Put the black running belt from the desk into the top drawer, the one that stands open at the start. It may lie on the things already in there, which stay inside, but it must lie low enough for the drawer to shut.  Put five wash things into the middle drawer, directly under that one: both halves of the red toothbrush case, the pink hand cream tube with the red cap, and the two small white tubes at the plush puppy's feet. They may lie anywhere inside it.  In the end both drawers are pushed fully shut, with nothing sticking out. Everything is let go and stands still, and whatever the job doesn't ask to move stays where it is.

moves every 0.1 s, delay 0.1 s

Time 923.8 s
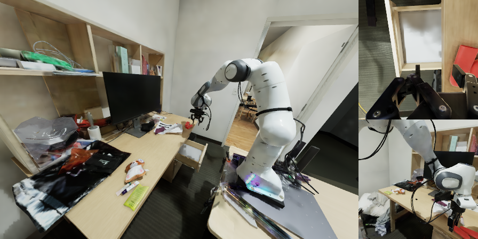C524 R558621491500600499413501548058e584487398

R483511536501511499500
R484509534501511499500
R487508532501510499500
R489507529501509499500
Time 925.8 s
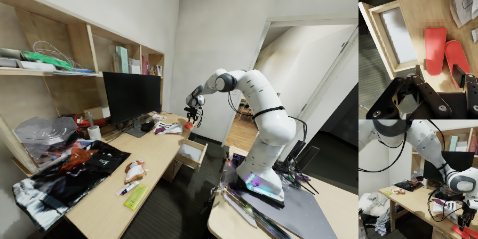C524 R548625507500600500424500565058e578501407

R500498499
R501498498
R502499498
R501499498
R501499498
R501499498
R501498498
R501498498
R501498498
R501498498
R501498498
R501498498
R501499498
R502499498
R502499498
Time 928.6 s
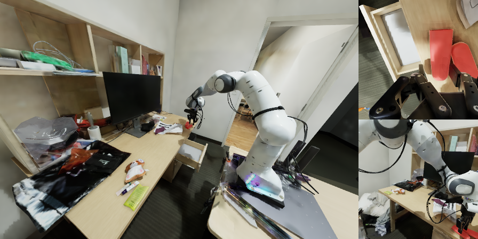C524 R550629505501600498426502567047e578502408

R496519511502503501500
R495518511502503501500
R494518512502503502500
R494518512502503502500
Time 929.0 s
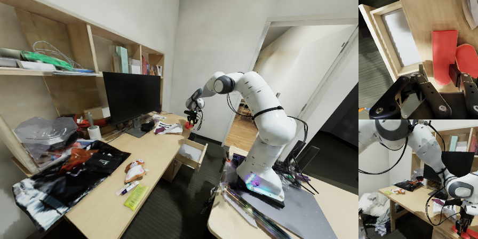C524 R550633504502600498426503567047e578504409

R494518513502503502500
R494515513502503502500
R495514512502503502500
R495514512502503501500
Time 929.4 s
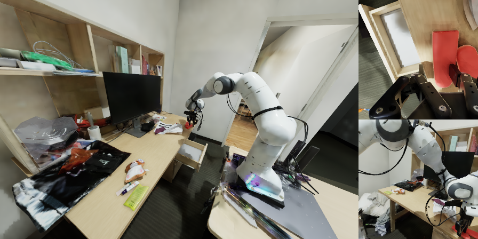C524 R550634505501600498426502567047e578505409

R495514512502503501500
R495514512502503501500
R495514511502503501500
R496513510501502501500
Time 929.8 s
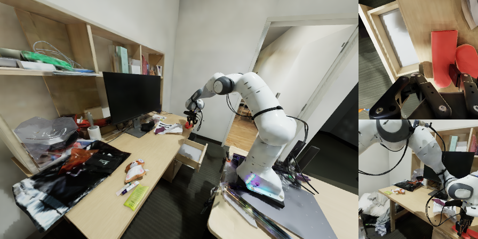C524 R550634505501600499426502568047e578505410

R497513508
R499512506
R501511503
R502510501
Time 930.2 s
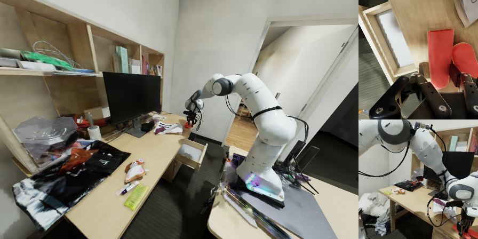C524 R548635508500600500427500569047e577507411

R503509500
R503508499
R503507499
hold
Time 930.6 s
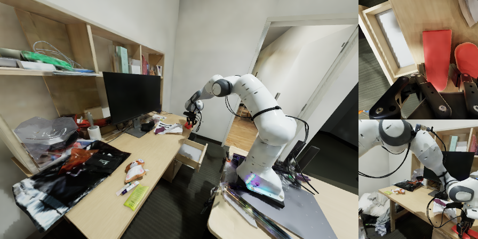C524 R549638507501600499427501569047e577509411

R497495503
R497495503
R498495502
R499496501
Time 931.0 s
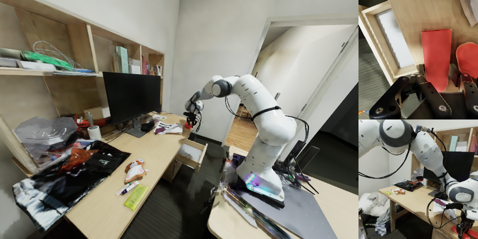C524 R549638508501600499428501569047e577509412

R500497500
R501498499
R501498499
R501498499
R501498498
R501498498
R500498498500500500460
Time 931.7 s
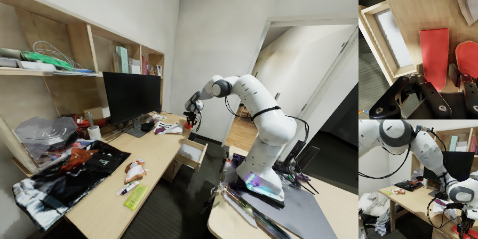C524 R549638508500600499428501569047e577509412

R500499498500500500460
R500499498500500500460
R500499498500500500462
R503476498500500500462
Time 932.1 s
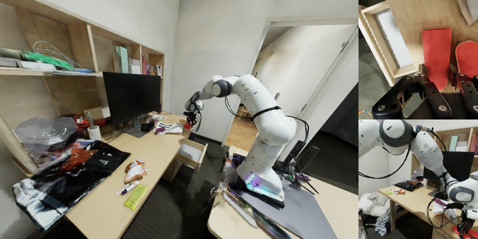C524 R549638508500600500428501569038e577509411

R506452498500500500462
R515451496501492499490
R523458491501484498490
R533476486501477496490
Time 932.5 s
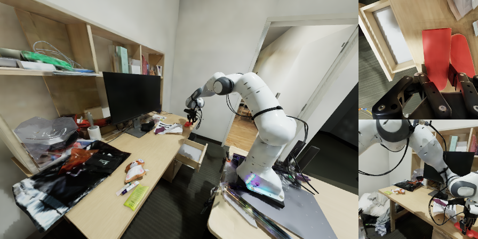C524 R549628511499600502426498567038e578504410

R540492485501474495490
R544500487502472494490
R544503490503471495490
R542503491504470495490
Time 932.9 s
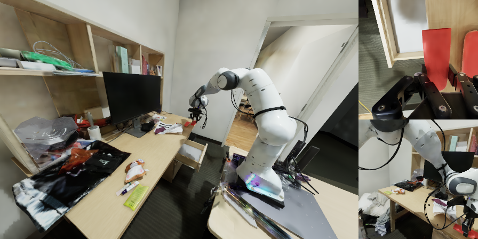C524 R560624508502600504412500548038e582497407

R538502491504470496490
R534503491504470496490
R530505491503470497490
R527508492503469497490
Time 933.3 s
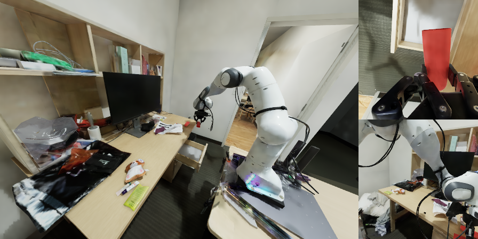C524 R571627508505599509403502523038e586494407

R524511493504469496490
R522518494504469496490
R519525494504470496490
R514534495504470497490
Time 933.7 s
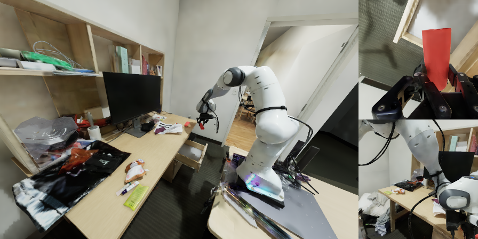C524 R579631506505599514400505495038e591494409

R511542498504470496490
R506549500504470496490
R502554502504471496490
R498544504503477498490
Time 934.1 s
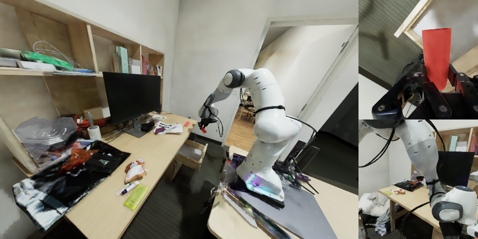C524 R583641504504598518406509468038e594497413

R497545505503478498490
R496545508503476498490
R496537510503480498490
R496542510503479498490
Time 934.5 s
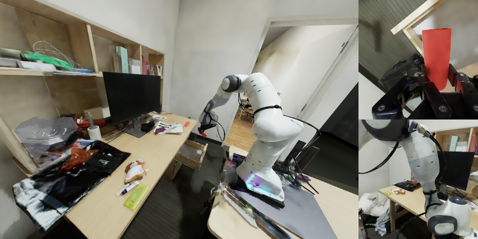C524 R583654503502598521415513450038e595505418

R495546511504477498490
R495540510504480499490
R495545510504479499490
R495549509504477499490
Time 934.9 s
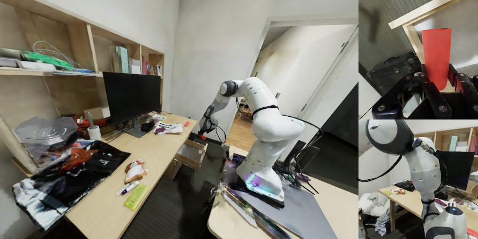C524 R583664503501597524426516435038e596513423

R495541510503480499490
R494545510503479499490
R494548510504477499490
R493541510504480500490
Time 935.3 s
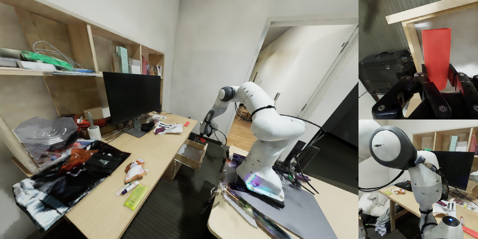C524 R583675503498597525439519423038e598523426

R493545509503485501490
R492549510503490501490
R491550510503492501490
R489554510502494501490
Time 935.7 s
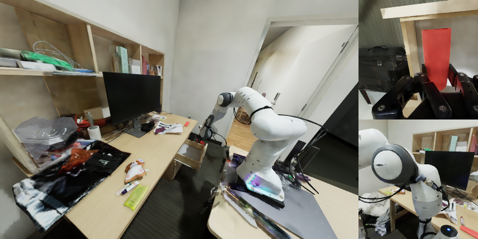C524 R583686504496597526449521416038e600534429

R489557510502495501490
R488558511502496501490
R489558511502496501490
R490555510502496501490
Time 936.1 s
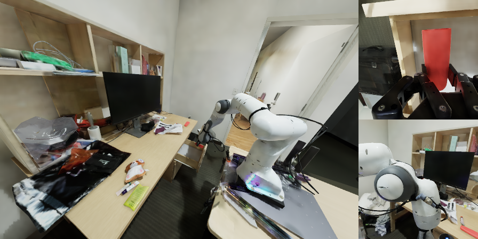C524 R582700504496596526451521415038e600547429

R491550509502496501490
R492544508501497501490
R493533508501497500490
R494528507
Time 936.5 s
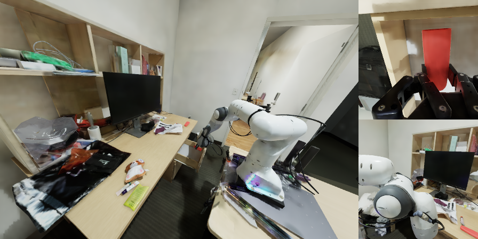C524 R580712505495596527451522415038e600560428

R496524506
R496522505
R496518503
R496517502
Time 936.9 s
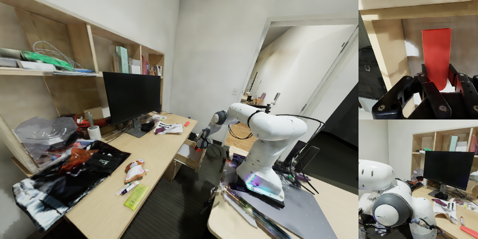C524 R580716507495596528452522415038e601567426

R497517501
R497518501
R498519500
R498517500
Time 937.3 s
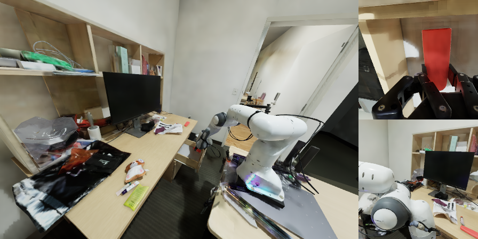C524 R579719507495596528452522415038e601570425

R498514500
R498511500
R498509500499498501514
R498508500499498501510
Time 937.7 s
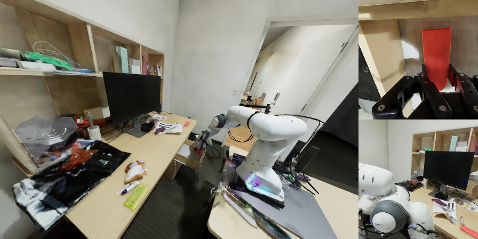C524 R579721507495596528452523415038e601573424

R499507500500498501510
R501506500
R501504500
R499502500
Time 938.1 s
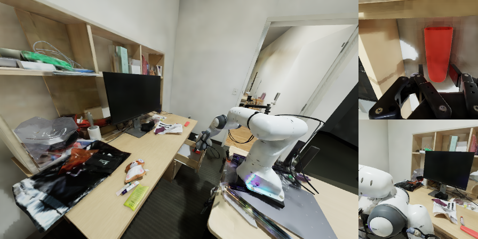C524 R579723507494596528453522414048e603575424

hold
R498499500
hold
hold
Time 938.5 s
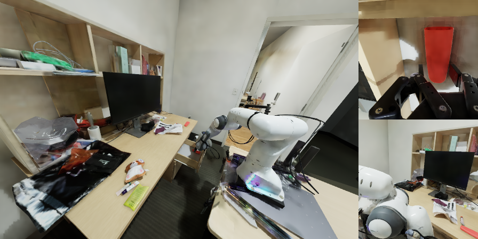C524 R579723507493596528453522414048e603576423

hold
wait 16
R503474499496499501500
R504450498493499502500
R506428497490498504500
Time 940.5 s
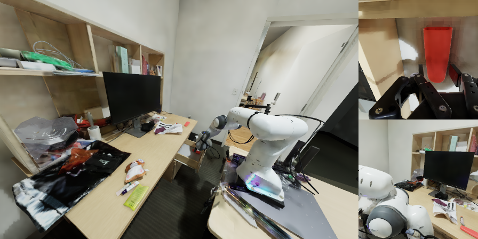C524 R579722507493596527454521414048e604573424

R507414494487498505500
R506409489486499505500
R504409484487501505500
R500412480489509504500
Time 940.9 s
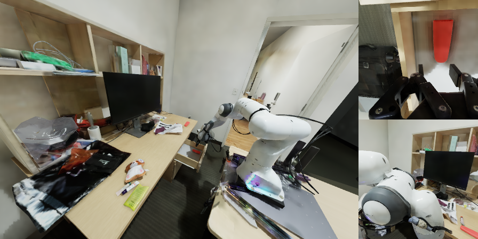C524 R581700510490598519453512413048e610551430

R497416479492516503500
R495419480493523502500
R494421482494527502500
R495420484494529501500
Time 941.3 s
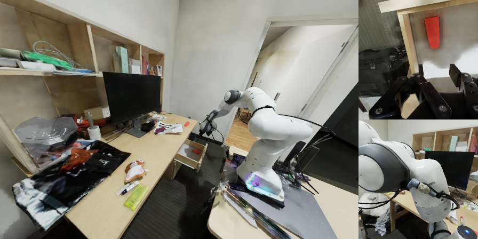C524 R581677508490599513441505419048e613527430

R497420487494530500500
R499419489495530500500
R499419491495530500500
R496423493496530500500
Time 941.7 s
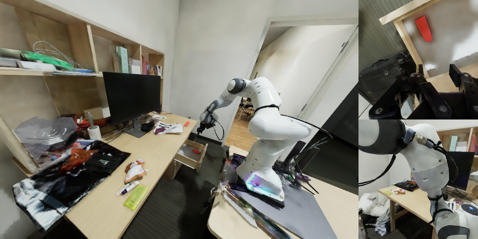C524 R579654506493599511422501438048e609508423

R493427495496530500500e481451465
R484437499496530500517
R476445503496530500517
R466458509497530501515
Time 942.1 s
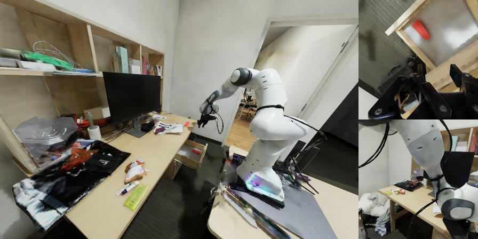C524 R578634505497600508408500462055e605494414

R460468516497530501505
R469482517498522502500
R466491522498521502500
R463498526498521502500
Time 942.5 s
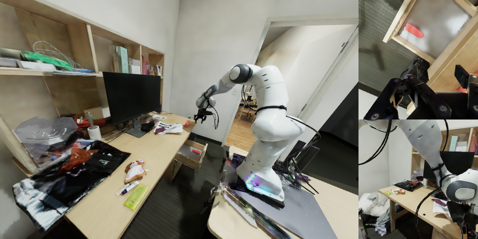C524 R569623505500600505401500486065e598491409

R463502527498520501500
R456506530498520501500
R452509531498520502500
R452510532498519502500
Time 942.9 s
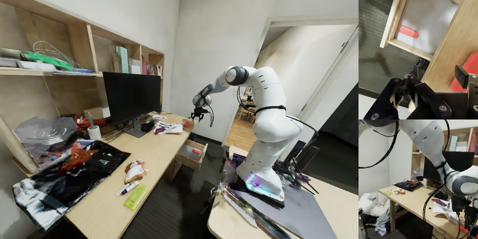C524 R560621509501600503400501504065e594494411

R462510528499515502500
R467510527499513502500
R471510525499512502500
R472508523499511502500
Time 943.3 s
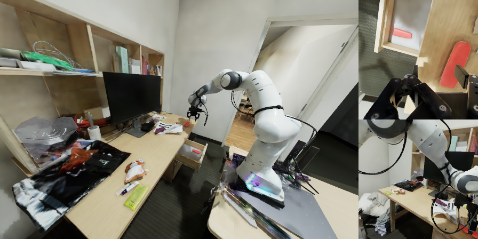C524 R551622513502600501401501517065e589501413

R473507521500510502500
R474507519500509502500
R477507517500508502500
R478507515499507502500
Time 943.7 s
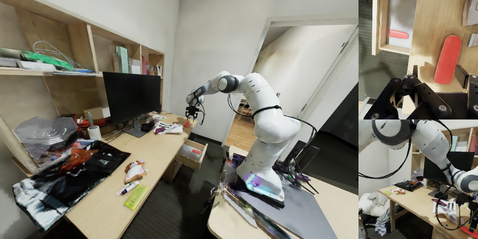C524 R546623516502600501403502524065e587506415

R480507515499507503500
R480507515499507503500
R481506514500506503500
R483506512500505502500
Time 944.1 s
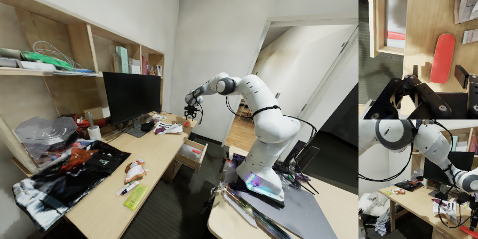C524 R544623518502600500404502529065e585509416

R486506510500504502500
R487506509500503502500
R489505508500503502500
R489505508500503503500
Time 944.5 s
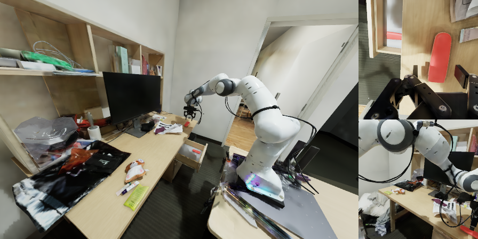C524 R542623518502600499405502530065e585511417

R490504508500502502500
R492501508
R495498507
R497496504
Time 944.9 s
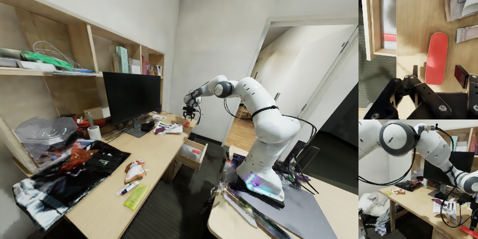C524 R540625520501600499405501532065e584514418

R499496502
R501497500
R501499499
R501500498
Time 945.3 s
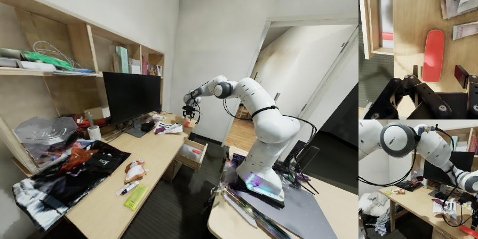C524 R539624521500600500405500532065e584515418

R501500498
R501500498
R501500498
R501500498
R501500498
R501500498
R501500498
R501500498
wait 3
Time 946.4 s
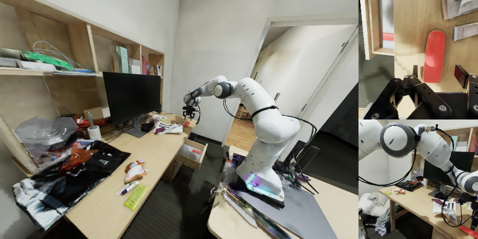C524 R540625520501600499405501532065e584515418

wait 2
R499508501501504501489
R498517502501506501489
R497519503501507501492
R497522504501505500500
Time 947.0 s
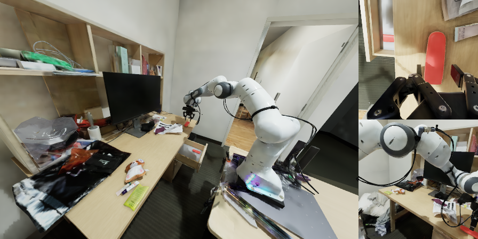C524 R540626520500600499406501535053e584515418

R496523506501503500500
R496521507
R495519508
R495517510
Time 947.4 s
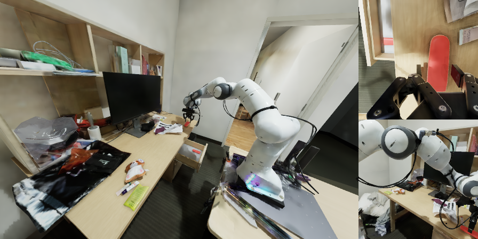C524 R540631518501600497407502538054e583517419

R495516510
R494516511
R494515511
R494515511
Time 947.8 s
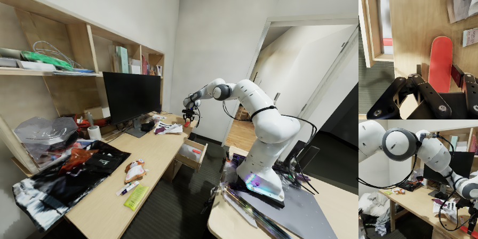C524 R541634518501600497407502538054e583519419

R494513511503501501500
R494510511
R494508510
R494507510
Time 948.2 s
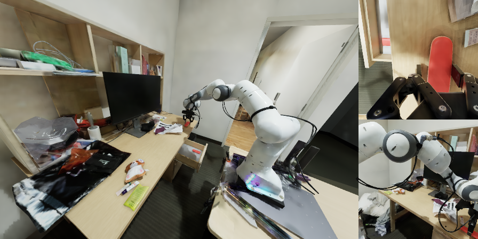C524 R540636519501600498407502538054e583520420

R495506509
R496506508
R497505506
R498503505
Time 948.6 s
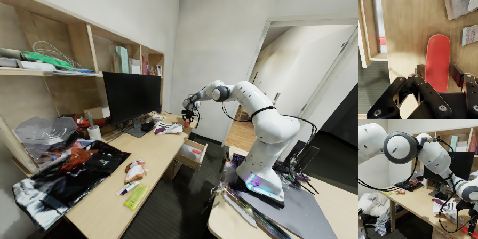C524 R539637520500600499408500538054e582521420

R499501503
hold
hold
R501498498
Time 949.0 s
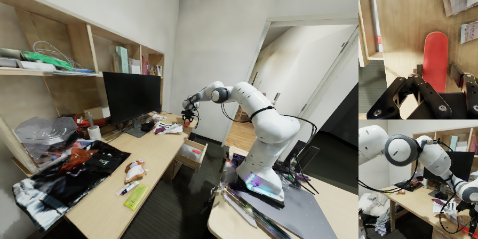C524 R539638521500600500408500539054e582523420

R501499498
R501499498
R501499498
R501499498
R501499498
R501499498
R501499498
R501499498
R501499498
R501499498
R501499498
R501499498
R501499498
R501499498
R501499499499500500460
R501499499499500500460
R500499499500500500460
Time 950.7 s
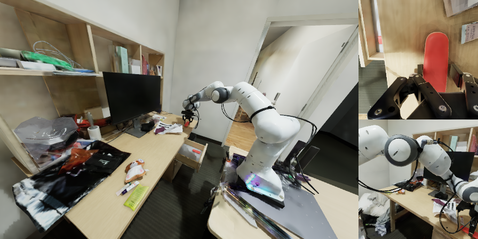C524 R539638521500600500408500539047e582523420

R500499500500500500460
R502476498500500500460
R504454497500500500460
R516452487501493500460
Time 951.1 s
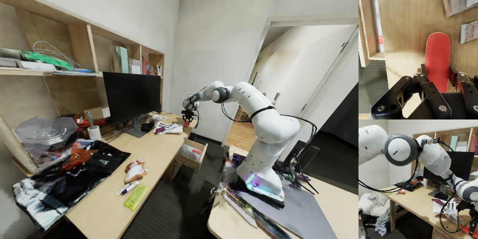C524 R539636521500600500408500539040e583521420

R527459477502486499490
R527477475501486499490
R533492472502483499490
R537501471504480499490
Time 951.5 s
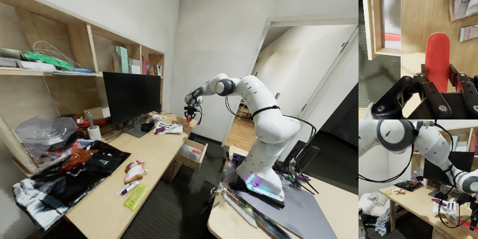C524 R544624518500600500405500531040e585509416

R536504472505480499490
R537502470505479498490
R537499468505478499490
R532497470505479499490
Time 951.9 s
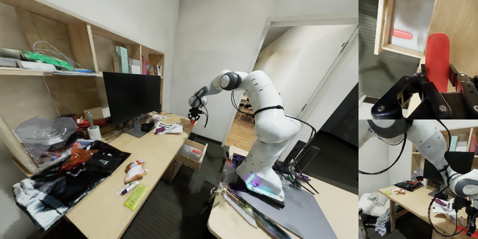C524 R555626511501600502401501516040e589500412

R533497470505477499490
R534499469505476499490
R528499475505478500490
R527505476506477500490
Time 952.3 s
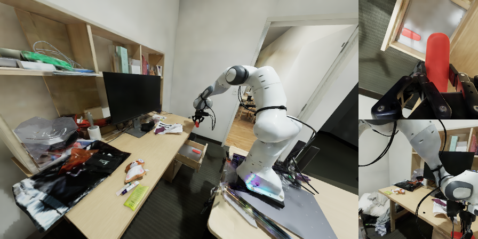C524 R565627502501600505400501497040e594492409

R526511478506474500490
R523522480507471499490
R519531483507470499490
R511538489507471499490
